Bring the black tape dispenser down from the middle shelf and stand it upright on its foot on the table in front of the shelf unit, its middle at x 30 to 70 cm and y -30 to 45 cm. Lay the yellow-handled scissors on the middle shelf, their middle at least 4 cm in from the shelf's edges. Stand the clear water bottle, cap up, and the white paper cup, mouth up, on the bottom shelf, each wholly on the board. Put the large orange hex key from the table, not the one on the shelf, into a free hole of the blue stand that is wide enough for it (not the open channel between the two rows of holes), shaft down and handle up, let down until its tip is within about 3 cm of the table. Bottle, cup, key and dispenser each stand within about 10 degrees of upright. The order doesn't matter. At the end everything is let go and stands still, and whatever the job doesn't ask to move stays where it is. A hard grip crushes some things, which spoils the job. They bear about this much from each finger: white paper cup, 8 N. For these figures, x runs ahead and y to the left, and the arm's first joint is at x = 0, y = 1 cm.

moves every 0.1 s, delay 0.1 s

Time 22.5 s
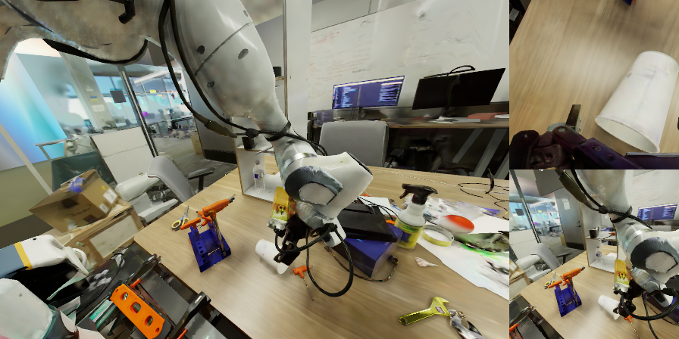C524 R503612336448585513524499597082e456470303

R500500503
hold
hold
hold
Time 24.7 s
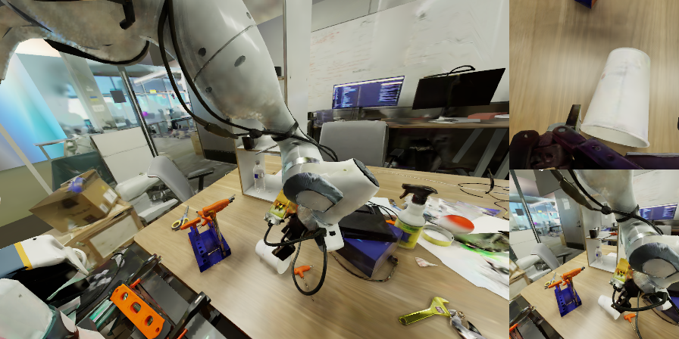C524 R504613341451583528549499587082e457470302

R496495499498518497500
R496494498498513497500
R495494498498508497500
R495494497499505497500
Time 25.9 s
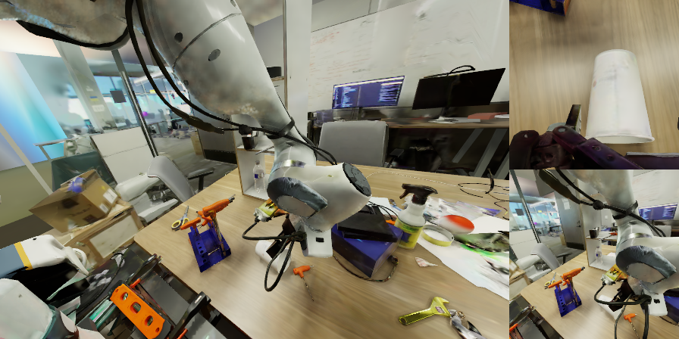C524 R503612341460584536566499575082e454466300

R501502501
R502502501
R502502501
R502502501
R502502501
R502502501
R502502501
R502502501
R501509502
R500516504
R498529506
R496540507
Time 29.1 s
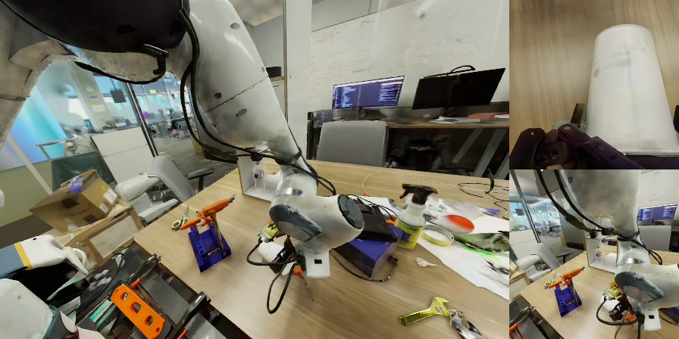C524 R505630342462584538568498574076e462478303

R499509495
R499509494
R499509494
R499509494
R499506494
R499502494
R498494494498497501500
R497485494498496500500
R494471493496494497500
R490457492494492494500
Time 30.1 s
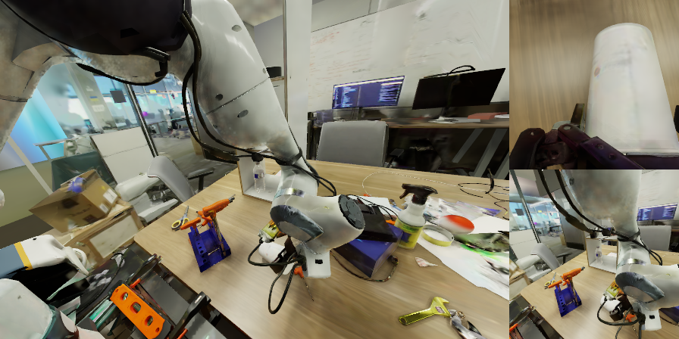C524 R506630342462585537567497574076e461477303

R483443491491489490500
R476434489489488486500
R472436488488488485500
R470442488489489486500
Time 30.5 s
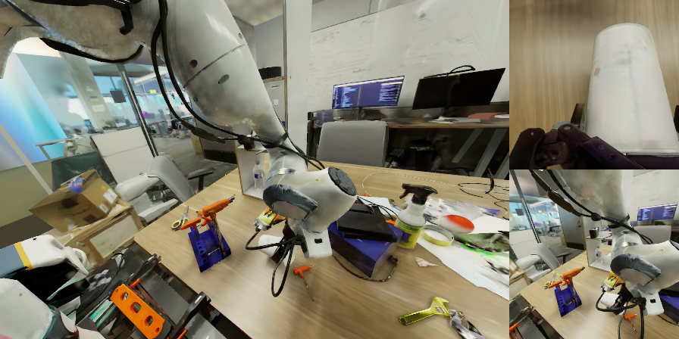C524 R506618342467590529558495581076e454468303

R473455486491492489500
R477468485493495492500
R483480484494498496500
R487489485495499498500
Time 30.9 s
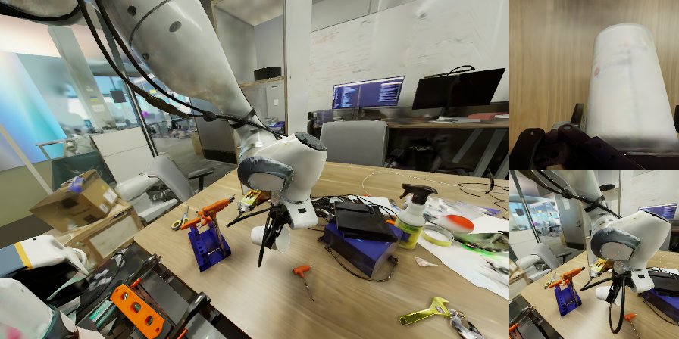C524 R501606342476595521550494586076e442457301

R491493487496500499500
R493495489497500499500
R493495490497500500500
R493494491
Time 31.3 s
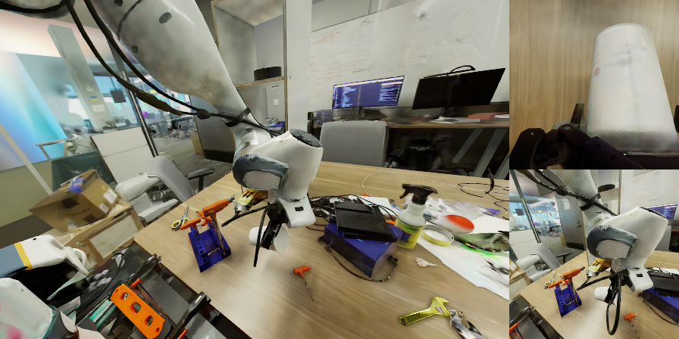C524 R500605341477595519550495587076e440456300

R494494493
R495494497
R496496499
R498498500
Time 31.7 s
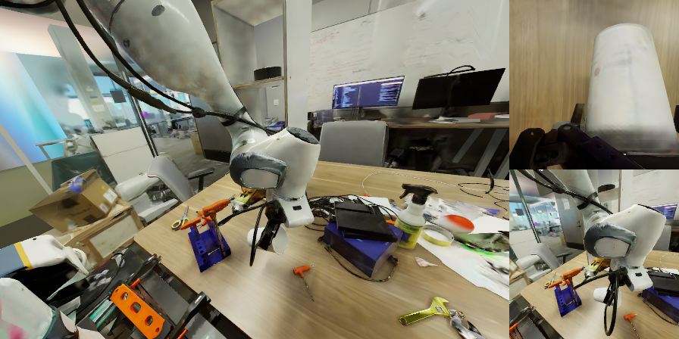C524 R498604339477596517550497587076e438455300

hold
hold
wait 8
R500495501500498497500
R499488501500497494500
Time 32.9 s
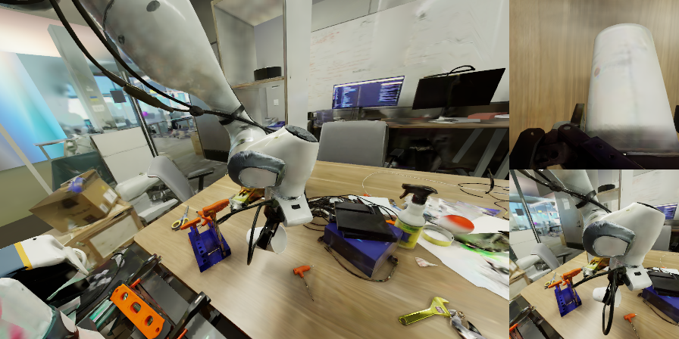C524 R498603339477596517550497587076e437454299

R497470504501493486500
R495453507501490478500
R490436511503486471500
R484426514504483468500
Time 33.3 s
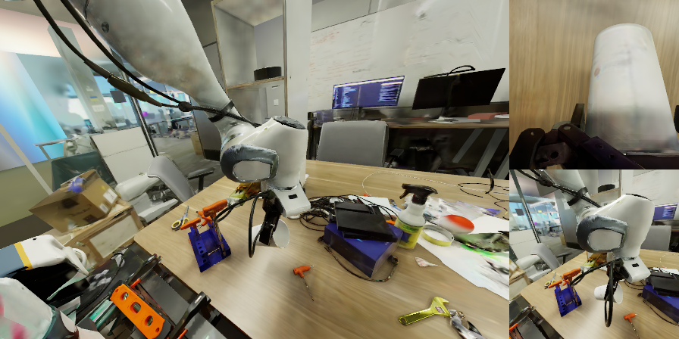C524 R500598340488598514542492591076e432451296

R481427517505482468500
R481433517506481470500
R484443521507480472500
R488450526507479473500
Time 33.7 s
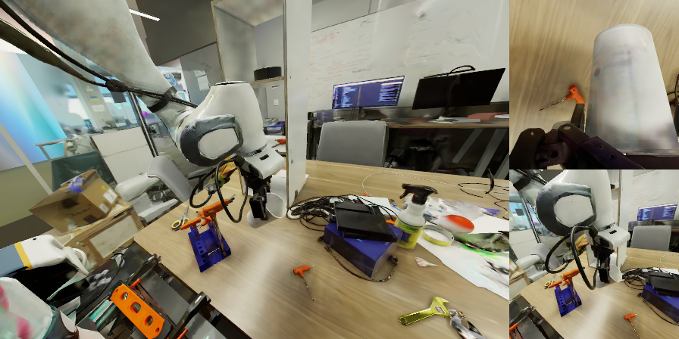C524 R499579346516598515519482597076e418443284

R492460533506478475500
R496468538505478477500
R499479539504479482500
R502487539504481485500
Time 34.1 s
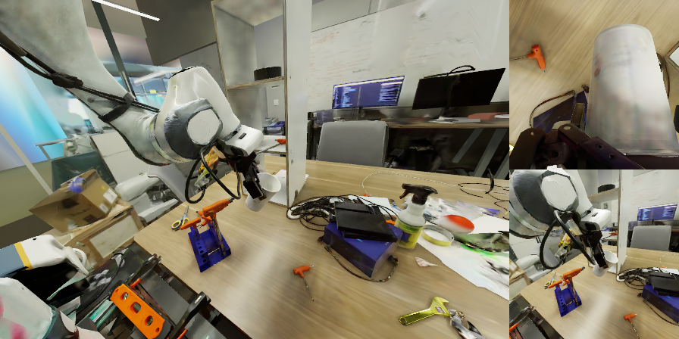C524 R497568356535590525491477597076e412441278

R505494538503483489500
R508499539503485492500
R510505542503486494500
R511508546503486496500
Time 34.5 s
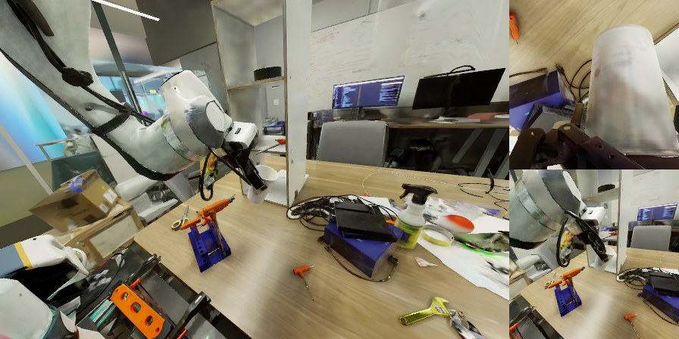C524 R497565363542585531472479594076e415442281

R513516557502482496500
R515522568502479496500
R516530580502475496500
R517538589502473495500
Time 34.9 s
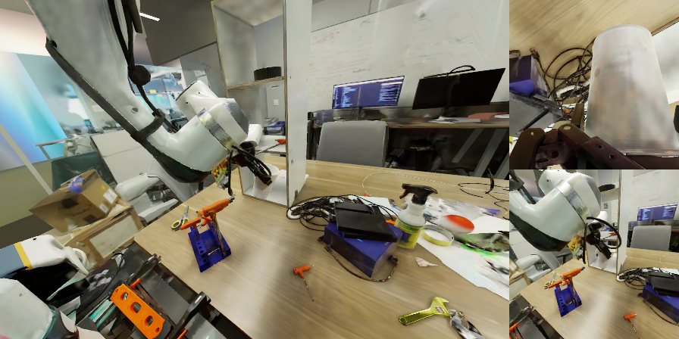C524 R501568375542583537456483588076e425446288

R517545593502472494500
R516549595502472493500
R514553593504475492500e575571537
R513554590506478492500
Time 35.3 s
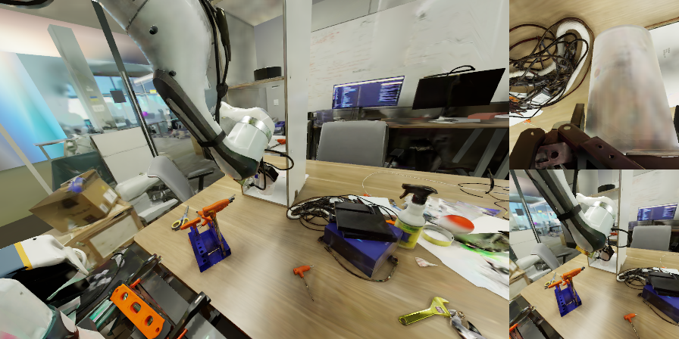C524 R505580396538581545433491574076e441458301

R509554579508484491500
R505552570509488491500
R504551567510491491500
R504550566510493491500
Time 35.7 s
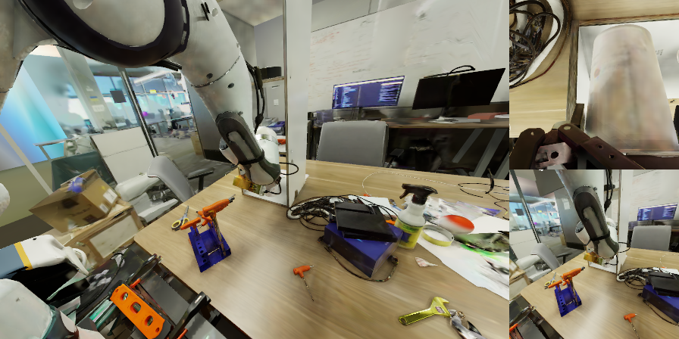C524 R508596416540574554421499561076e458476307

R510540566509494494500
R515532564507496497500e520573523
R519522558505497499500e510564524
R520516553503497500500
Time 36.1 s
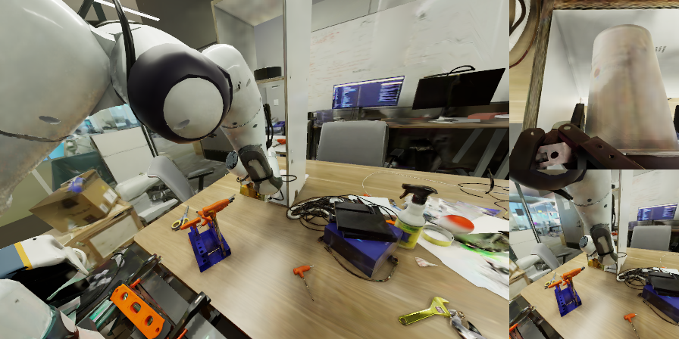C524 R512608431544567560418502558076e466494312

R516515544502497501500
R510516538501497502500
R503517528501496502500
R499517521500496502500
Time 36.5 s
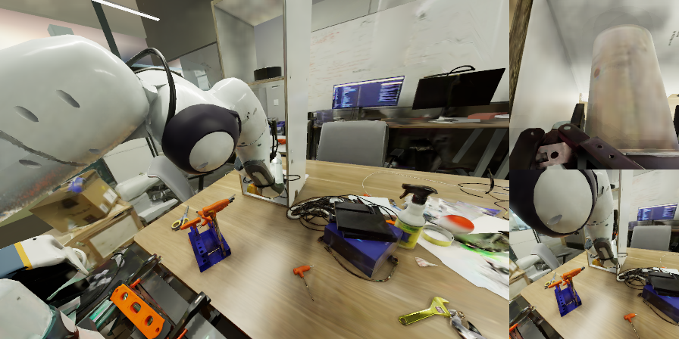C524 R519612441546565561419502559076e466506318

R495514515500496503500
R494511511500496503500
R493508510501496503500
R492506509501496503500
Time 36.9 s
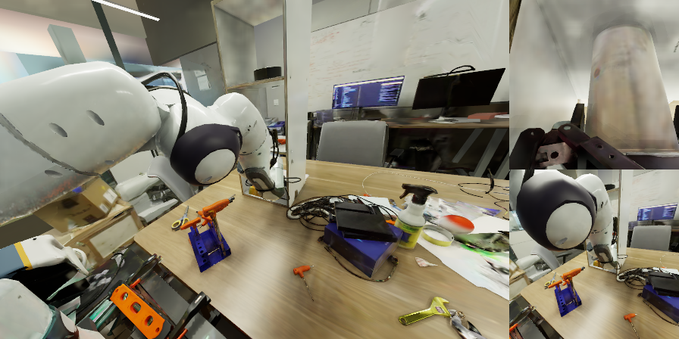C524 R520616443546565561419502559076e466512320

R491505508500496503500
R490505508500496502500
R490503508500496502500
R489503508500496502500
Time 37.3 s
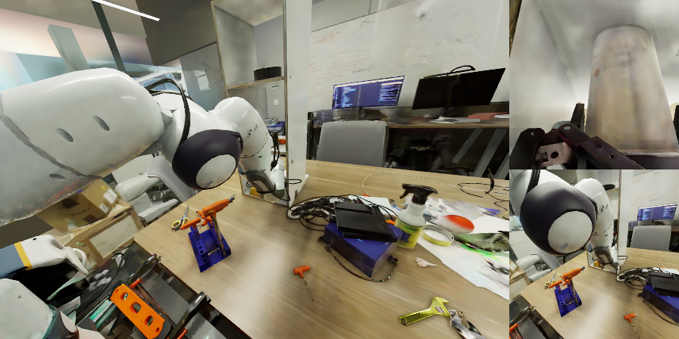C524 R521618443546565561419502559076e466514320

R489502507500496502506
R490502507500496502506
R490502507500496502505
R490501507500496502500
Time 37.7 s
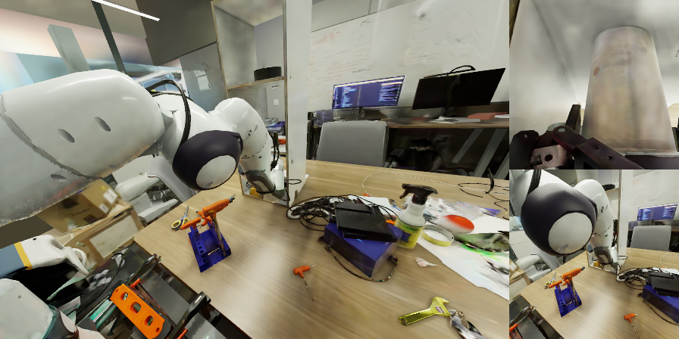C524 R520618444546565561419502559082e466514321

R492501506500496502500
R495501504
R498500502
hold
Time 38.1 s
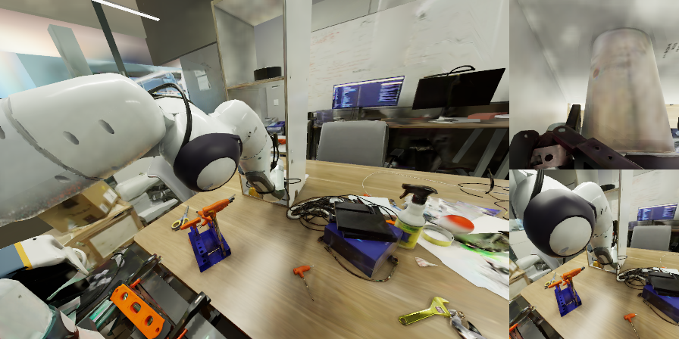C524 R518618445543565563417501556082e465515321

hold
hold
hold
hold
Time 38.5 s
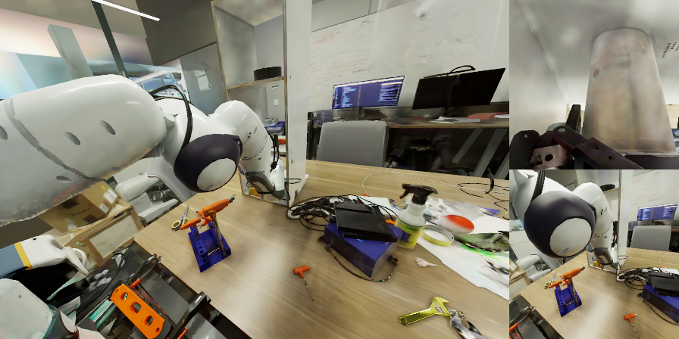C524 R518618446542565563417500556082e465515321

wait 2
R499498498
R498496496
R494490491
R490484485
R484475477
R479465470
R476458465
R472454462
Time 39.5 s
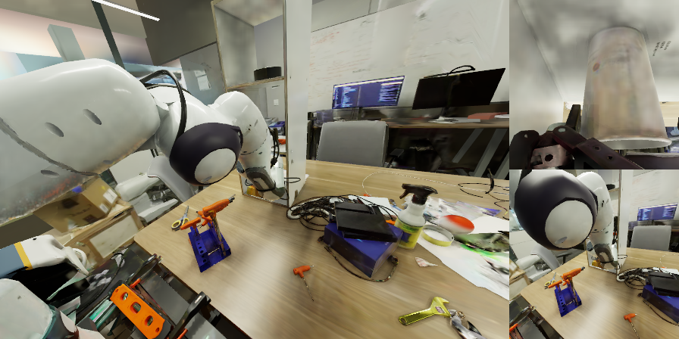C524 R515615443540566564416499554082e466509319

R463452462498501495500
R456451463496499491500
R447455470491496482500
R441459477488492475500
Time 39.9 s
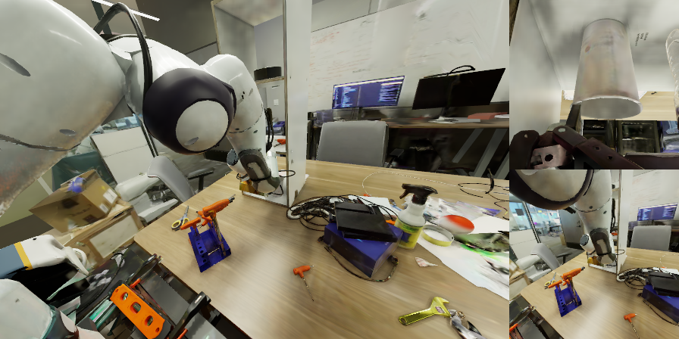C524 R507604436541566563415502553082e465494314

R437464485484489468460e450433506
R437469489481487463460e445442512
R441474489479485461460
R446476488478483461460
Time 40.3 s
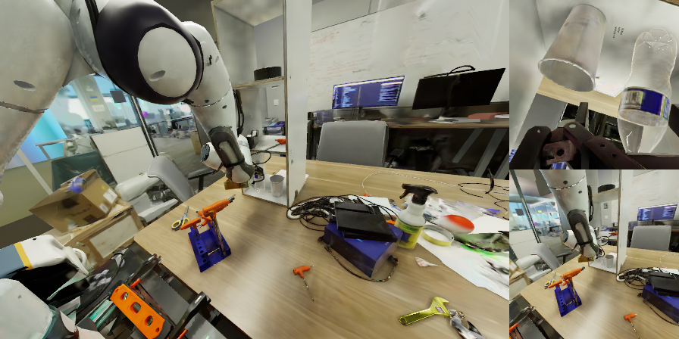C524 R489596437550563559414532540065e454479317

R453476483477481463469
R459475479477479464479
R465474474476476467488
R469474470475475469500
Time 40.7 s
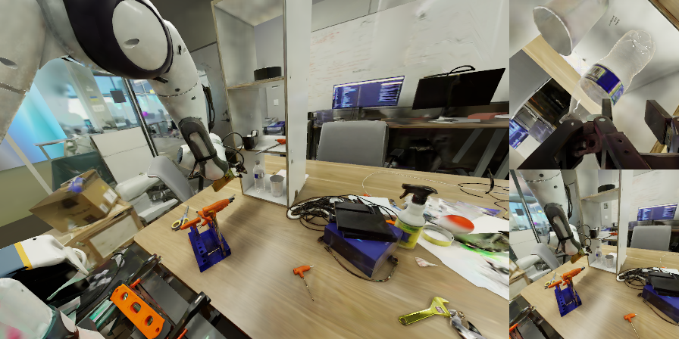C524 R473593438558557558425565511031e442472321

R473473466474474472500
R474474464473473473500
R475475461472471476500
R475477460471470478500
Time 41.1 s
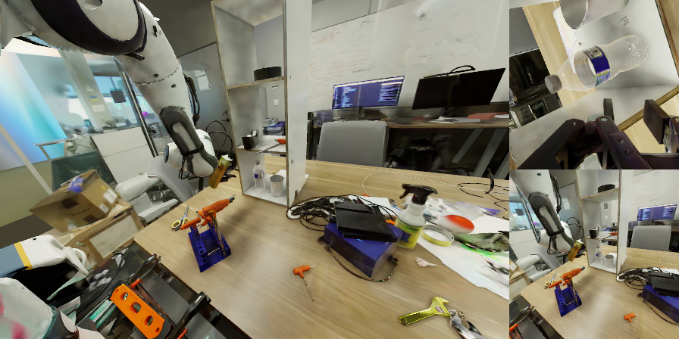C524 R464588433557558559446580474030e434464319

R476482461472470479500
R476487463472470478500
R474497469473470477500
R472505474473470476500
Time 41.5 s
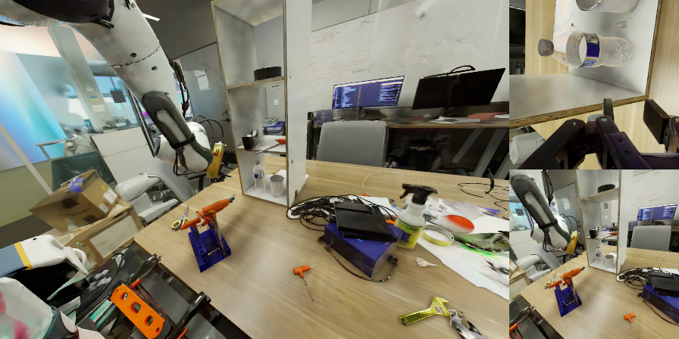C524 R458584426551563558476576439030e428458315

R471515481475469476500
R470522486476469475500
R471530492477469475500
R472538497478468474500
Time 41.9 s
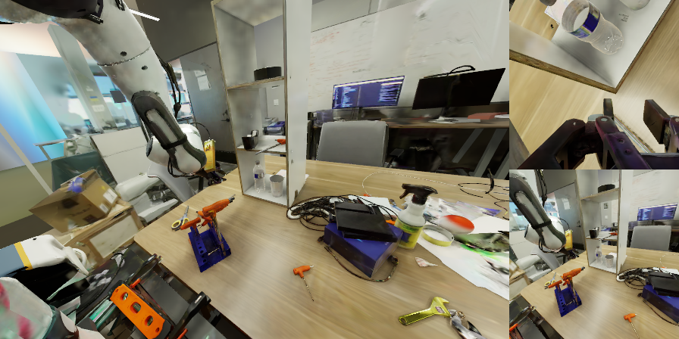C524 R450588423548566557514559420030e425457316

R473546504479468472500
R473551510481467472500
R473555518483468472500
R473557523484468473500
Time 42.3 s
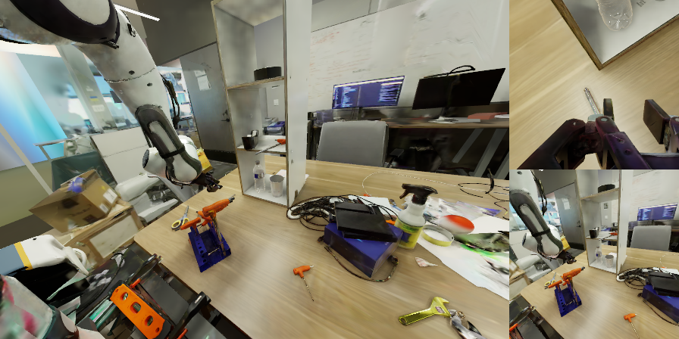C524 R442600423547567557551533420030e423463323

R477553524487472476500
R479548523490475479500
R485536519494481485500
R489526515496486489500
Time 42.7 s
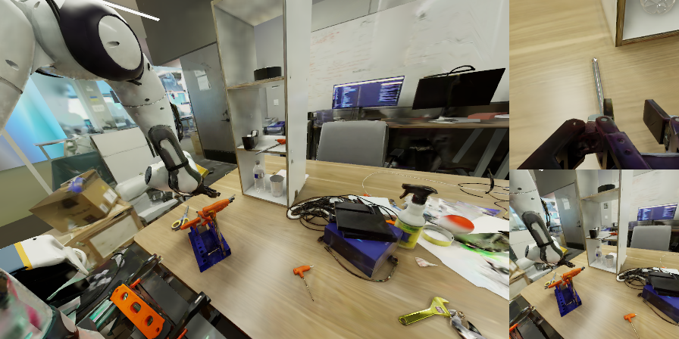C524 R435614428546566560575508434030e422473333

R494514511498491493500
R497505507500494495500
R498501505501496497500
R497499502502497498500
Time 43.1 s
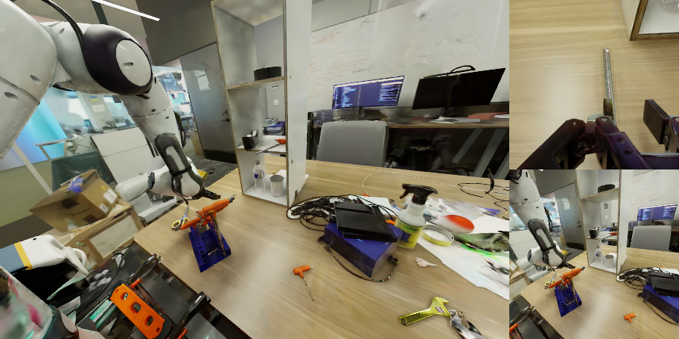C524 R434620431545566561580500440030e421478337

R496500501502497498500
R496500500502497498500
R496500500
R496500499
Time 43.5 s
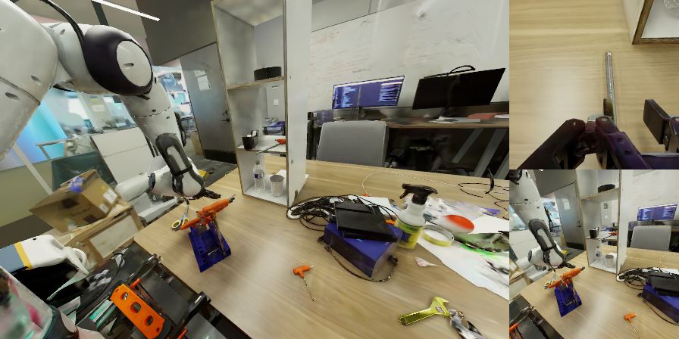C524 R434619432545564562582499442030e421478337

R497500498
R497499498
R498499497
R499499498
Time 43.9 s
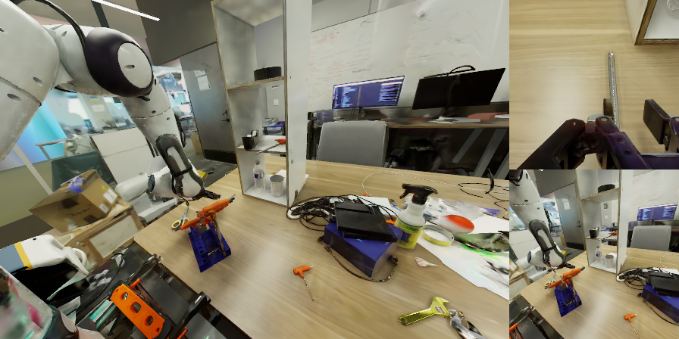C524 R433620432545563563582499443030e421478337

R500498498
R501498499
R502498499
R502498499
R502503500
R502507501
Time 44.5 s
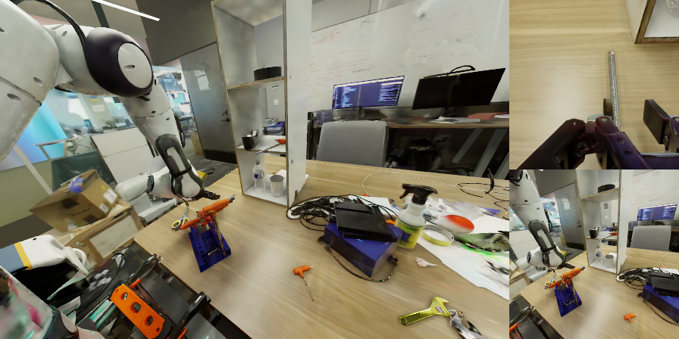C524 R433620431545563563582500442030e421478338

R503520504500499500500
R504532507
R505541509
R506546513
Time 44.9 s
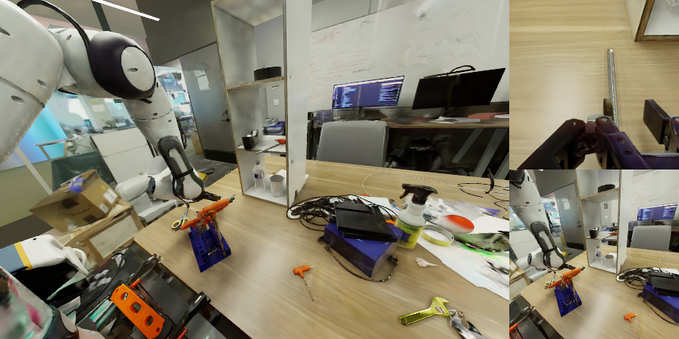C524 R433623431545563564582500443030e422481338

R506543514
R506539515
R505531513
R505525512
